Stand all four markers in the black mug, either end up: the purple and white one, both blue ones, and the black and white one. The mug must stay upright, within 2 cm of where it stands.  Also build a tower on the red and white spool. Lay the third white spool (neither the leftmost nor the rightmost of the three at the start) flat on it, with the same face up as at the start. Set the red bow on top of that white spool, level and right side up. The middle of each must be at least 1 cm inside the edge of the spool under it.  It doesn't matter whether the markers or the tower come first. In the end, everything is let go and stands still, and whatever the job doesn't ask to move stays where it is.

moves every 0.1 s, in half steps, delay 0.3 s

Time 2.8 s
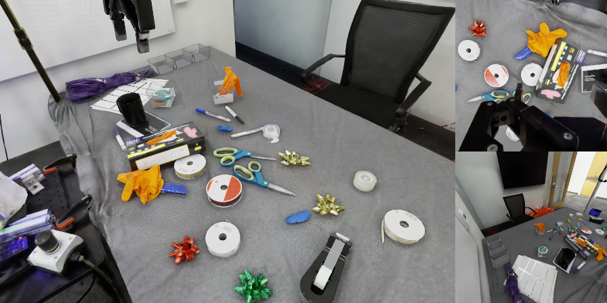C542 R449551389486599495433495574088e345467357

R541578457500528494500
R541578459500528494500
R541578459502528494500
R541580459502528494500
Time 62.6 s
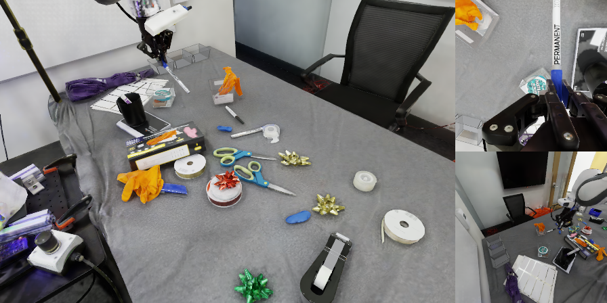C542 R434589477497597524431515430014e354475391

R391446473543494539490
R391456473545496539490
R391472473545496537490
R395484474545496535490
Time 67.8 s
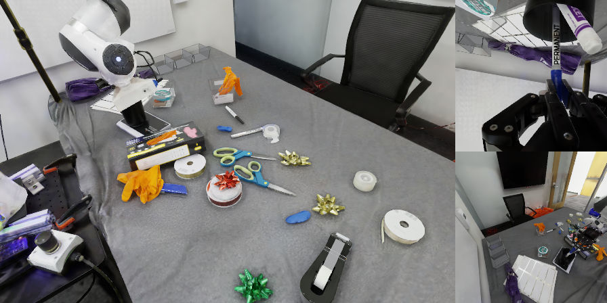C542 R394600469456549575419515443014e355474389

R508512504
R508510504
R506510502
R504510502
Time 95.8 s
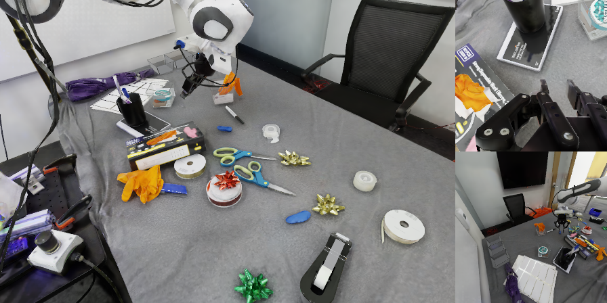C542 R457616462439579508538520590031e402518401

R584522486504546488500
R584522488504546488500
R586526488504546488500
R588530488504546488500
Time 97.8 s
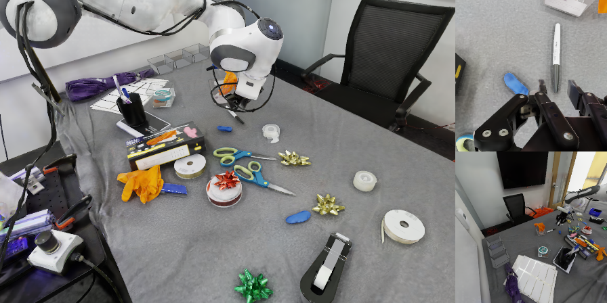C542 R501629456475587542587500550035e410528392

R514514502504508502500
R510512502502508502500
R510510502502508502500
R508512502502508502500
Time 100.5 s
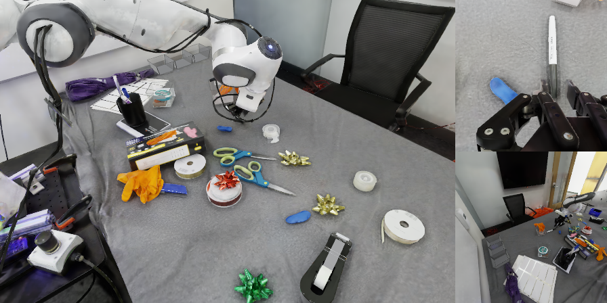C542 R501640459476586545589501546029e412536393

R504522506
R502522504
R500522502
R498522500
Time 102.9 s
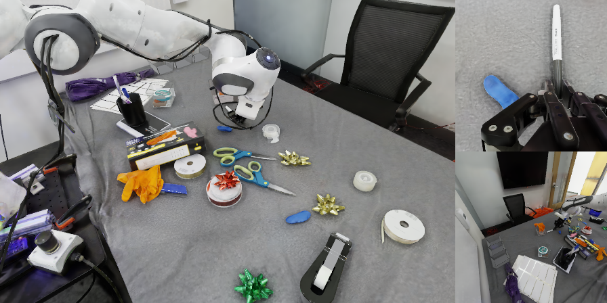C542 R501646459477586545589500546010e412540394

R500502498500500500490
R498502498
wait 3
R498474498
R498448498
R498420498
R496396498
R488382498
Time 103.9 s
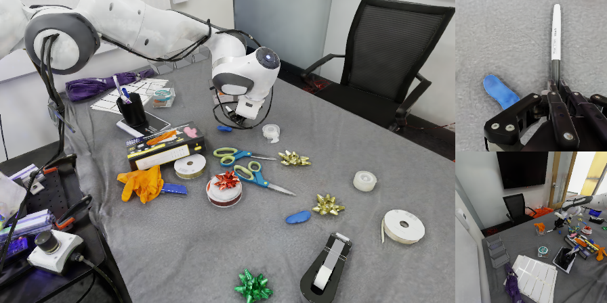C542 R502645459477587545589499546010e412539394

R478380493498500508490
R472382491496500508490
R470386489496500508490
R468390487494500508490
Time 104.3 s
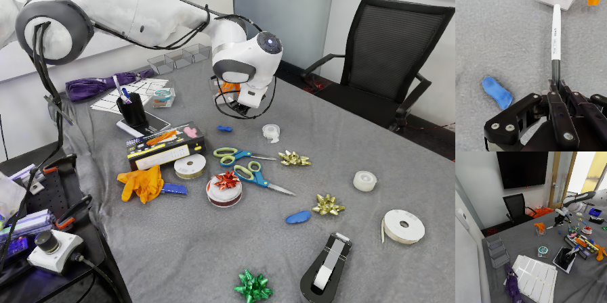C542 R505632461480586546589496546010e411533393

R464392485492500508490
R452396487486502506490
R438400487480502504490
R416412490472504501490
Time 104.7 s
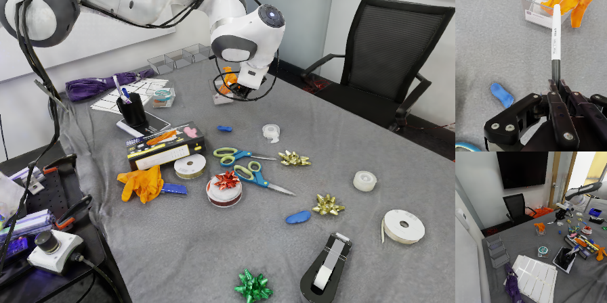C542 R505617461480586547589496546010e409524393

R398422490466504501490
R388430489462506499490
R386436487460508495490
R388440485462510493490
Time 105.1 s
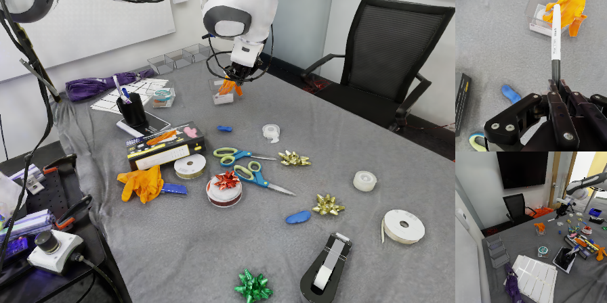C542 R499605462481590539589499545010e403513395

R390442483462510493490
R390442481462510491490
R394444482462508491490
R394444482464508491490
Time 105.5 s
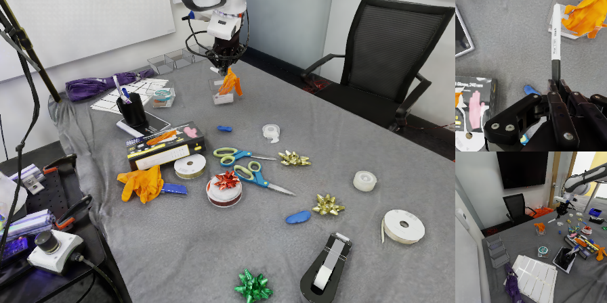C542 R486596463484597521590505543010e392500399

R396444484464508491490
R394444480464508491490
R394442480462508493490
R392442478462510493490
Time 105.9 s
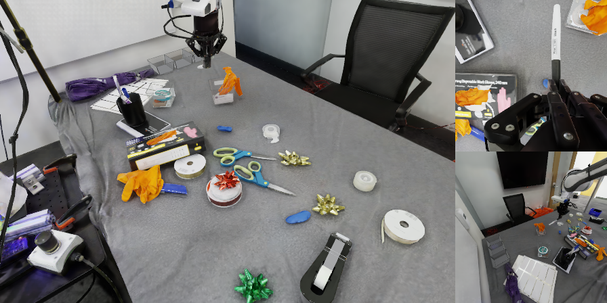C542 R473589464491599504592507539010e381492401

R394442480462510493490
R396446480460510493490
R396448480460508491490
R398454480460508491490
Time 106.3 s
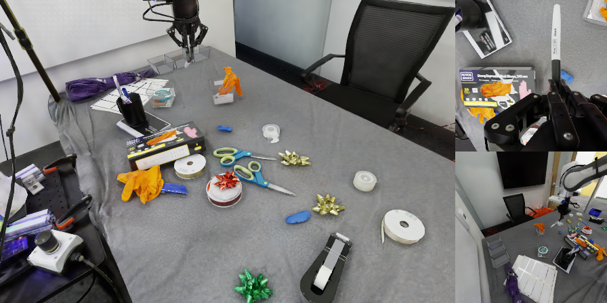C542 R460582465495599486594510534010e372487402

R400458480458508489490
R400464482458508489490
R402468484456508489490
R404478488456508487490
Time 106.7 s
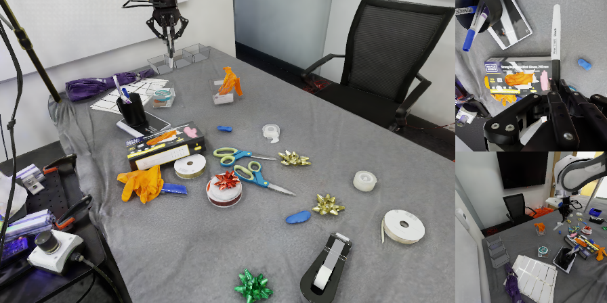C542 R445577465498594467595512529010e365485404

R410488490456508487490
R416508494458508487490
R422522496458508487490
R450516497470506489490
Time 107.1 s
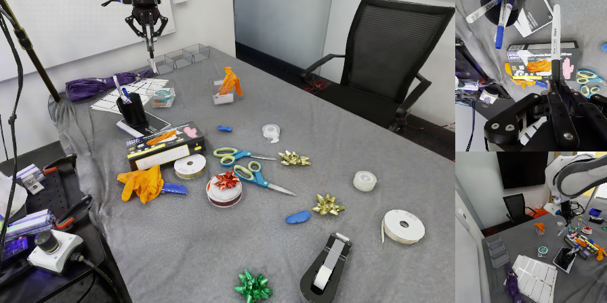C542 R429575465501586449596513523010e360486408

R460516497472504489490
R464510497474504491490
R464506497476504491490
R470502499480504494490
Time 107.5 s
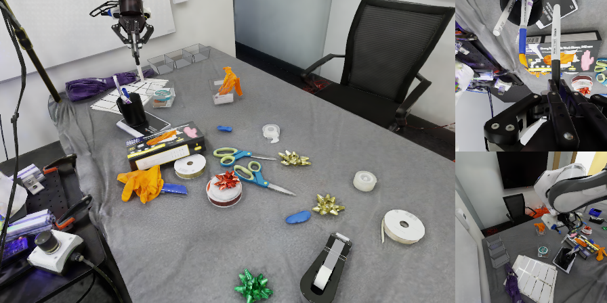C542 R418580465503577436598512518010e357489414

R474500499482502494490
R478496497484502494490
R480494498486502494490
R482494498486502494490
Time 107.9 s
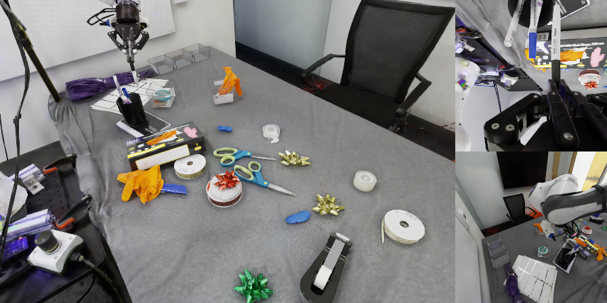C542 R413583465503571429598511516010e355493418

R484492498488502494490
R484492498488502496490
R484492498488500496490
R486492500488500496490
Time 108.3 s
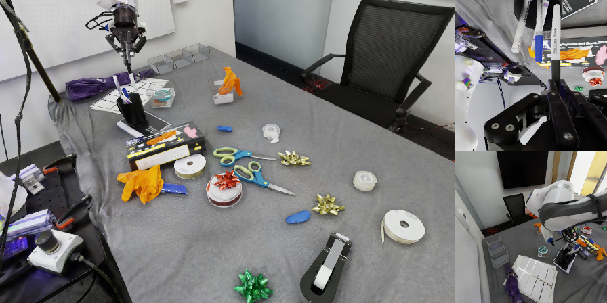C542 R410585465503567426598511514010e355495420

R490488500492500496490
R496486498492500496490
R498484498494500496490
R498482496494500498490
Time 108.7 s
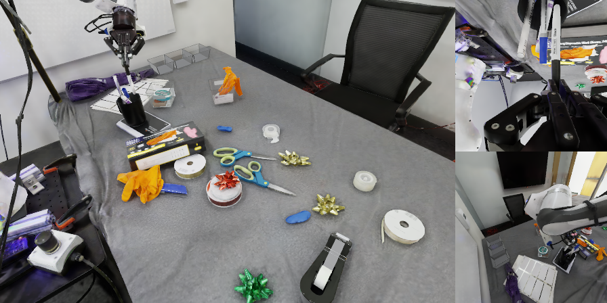C542 R408586465503565424599510513010e354497422

R498482496
R498486498
R500492498
hold
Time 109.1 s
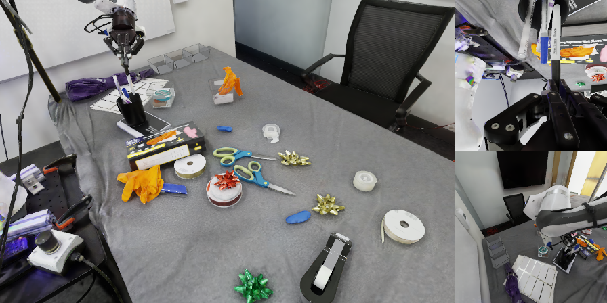C542 R408585465504564423599510513010e354497422

hold
hold
hold
hold
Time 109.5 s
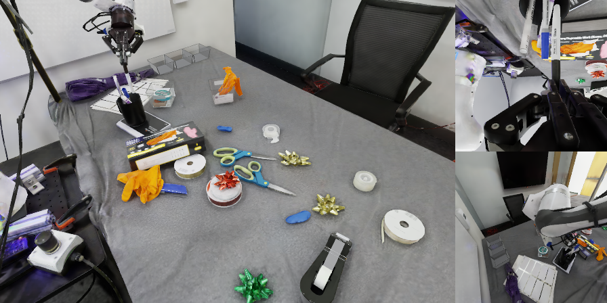C542 R408584465504563422599509513010e354498422

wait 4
R498512500
R496524498
R496538500
R496550502
R498558506
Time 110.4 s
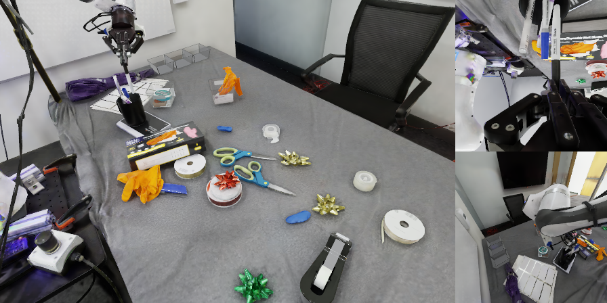C542 R408585465504563422599510513010e354498423

R498562508
R498562510
R498560512506502500490
R498546510508502500490
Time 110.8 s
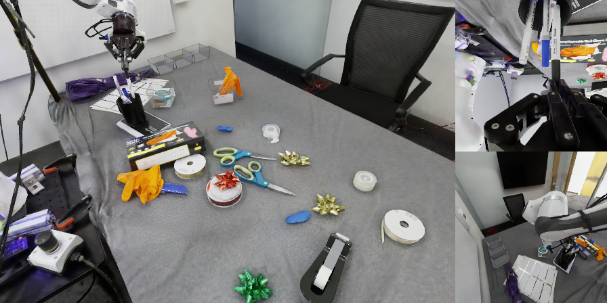C542 R408590465505561421599510513010e355500424

R496544510508502502490
R496540510508502502490
R494540510508504502490
R494534510508504502490
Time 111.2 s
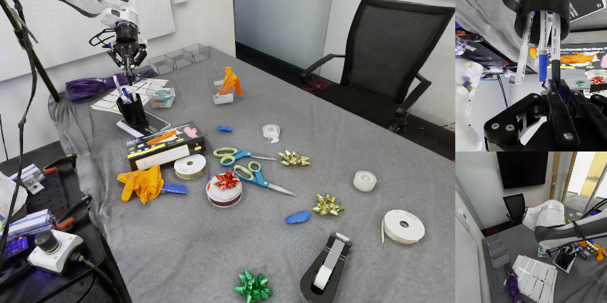C542 R408596465506560421599509514010e355503426

R494534508508504502490
R494532508508502502490e492508508
R494534508506502502490e492508508
R494534506506502502490
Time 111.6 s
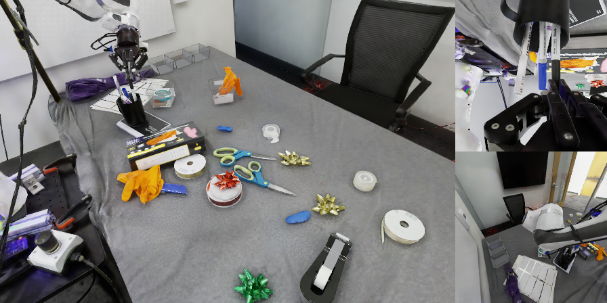C542 R408600466506561421599508514010e355504427

R496534506
R496528506
R498520506
R498516506506502500490
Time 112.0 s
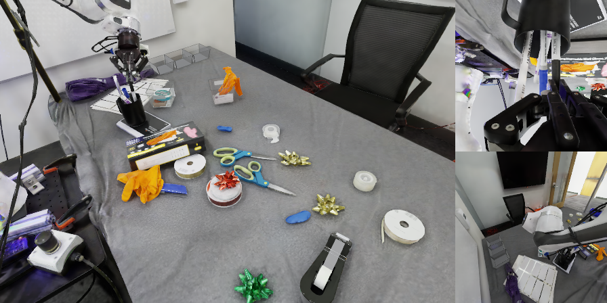C542 R407602466505561421599509514010e355505428

R498512506506502500490
R498512506506502500490
R498512506506502500490
R498510504
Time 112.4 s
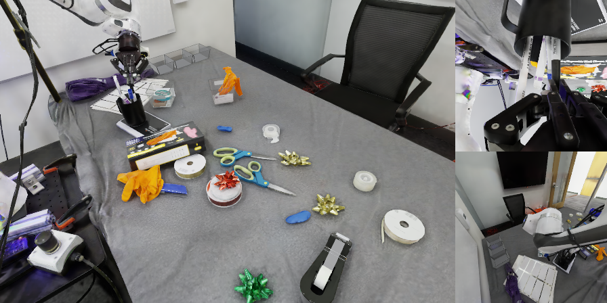C542 R407604466505561421599509514010e355506428

R498508500
R498504498
hold
hold
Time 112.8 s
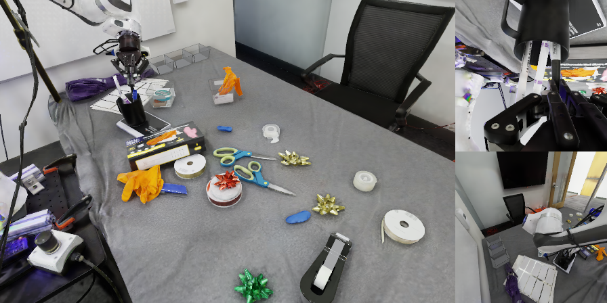C542 R407605467504563422599509513010e354506428

hold
hold
hold
hold
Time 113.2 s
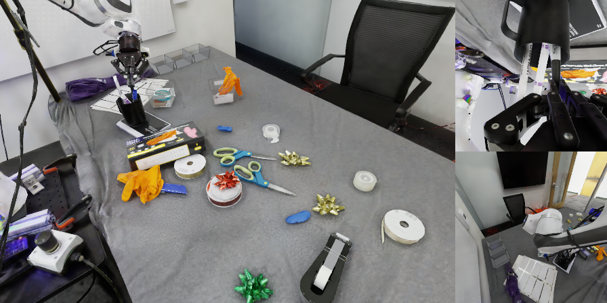C542 R407605467505563422599509513010e354506429

R500498500500500502516
R500498500500500502516
R500498500500500502516
R500498500500500502508
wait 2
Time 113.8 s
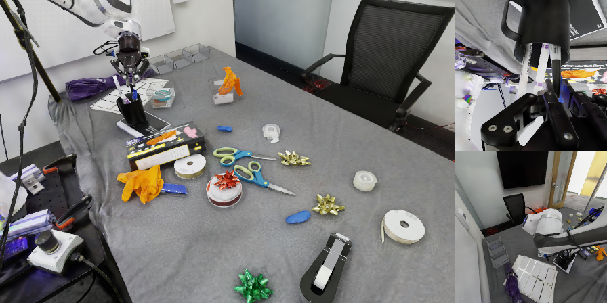C542 R407605467504563422599509513025e354506429

hold
hold
hold
hold
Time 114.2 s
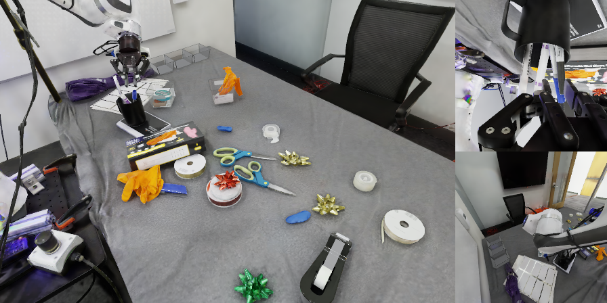C542 R406605467504563422599509513026e354506429

hold
R500480514
R497464528
R497440536506500500500
R495426540510500500500
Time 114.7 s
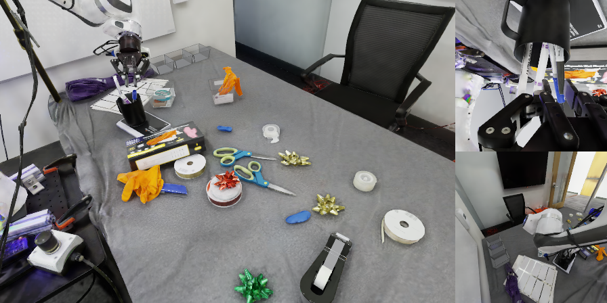C542 R407605467504563423599509513026e354506428

R495416534516502500500
R493410524522502501500
R494408516524502501529
R494408510526502503529
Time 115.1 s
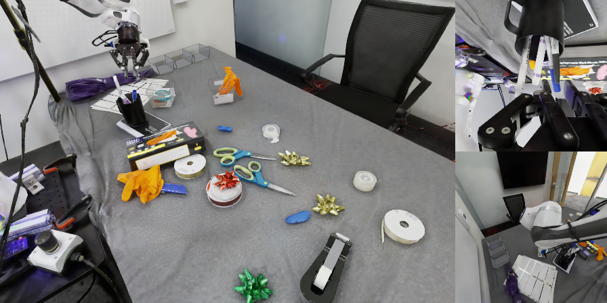C542 R407596473505567426599508514026e354503427

R492418506526502503540
R494428504526502503540
R494460500518500500540
R496486496512500500532
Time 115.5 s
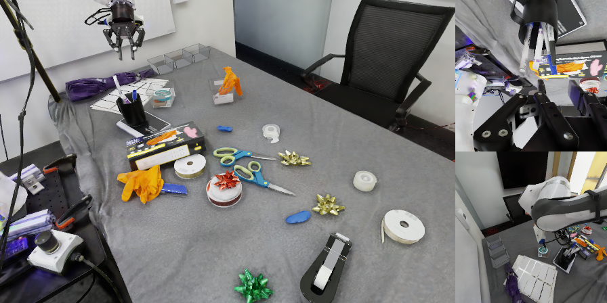C542 R407581477503576435599507514046e353496421

R496506496504500500523
R498518496502500500514
R498518498500500498505
R500516500
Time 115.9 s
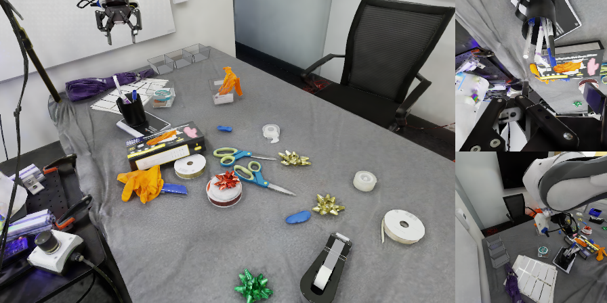C542 R406574477502581442599507513083e353490415

R500510500
R498504502
hold
hold
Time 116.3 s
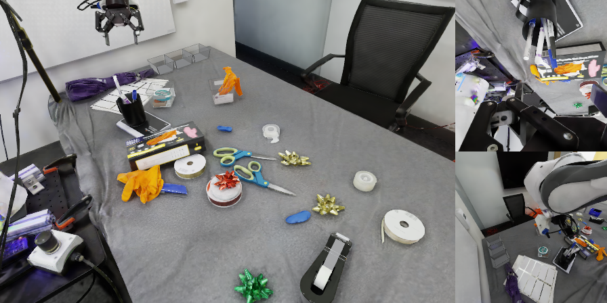C542 R406576476502581442599507514088e353489415

hold
hold
hold
R504498500
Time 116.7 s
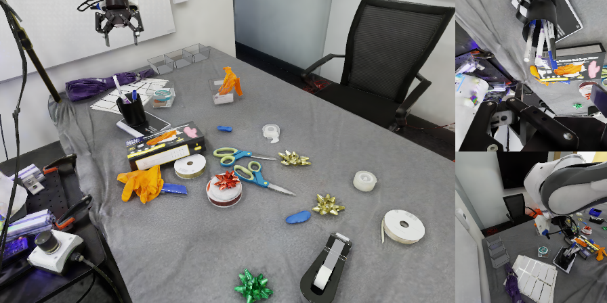C542 R406576477502581442599507514088e353489415

hold
hold
hold
hold
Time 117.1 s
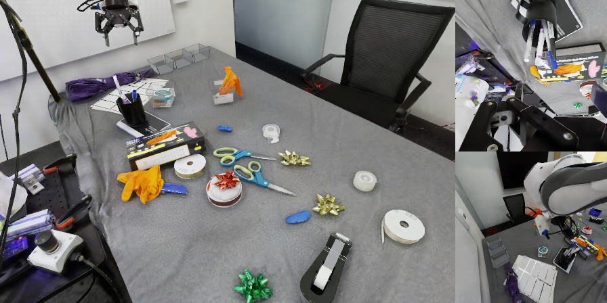C542 R406576477502581442599507513088e352489415

hold
hold
hold
hold
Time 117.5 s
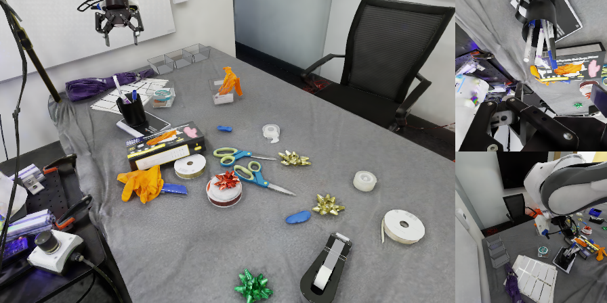C542 R406576477503581442599506513088e352489415

hold
hold
hold
hold
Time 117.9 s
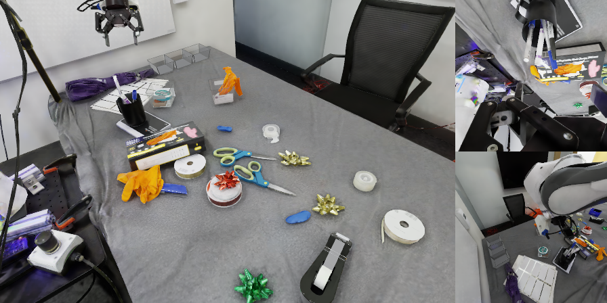C542 R406576477503581442599506513088e352489415

hold
hold
hold
hold
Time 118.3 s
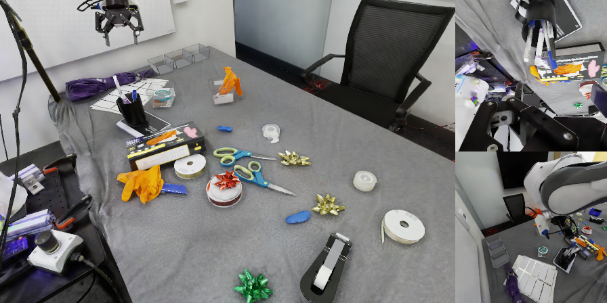C542 R406576477503581442599506513088e352489415

done
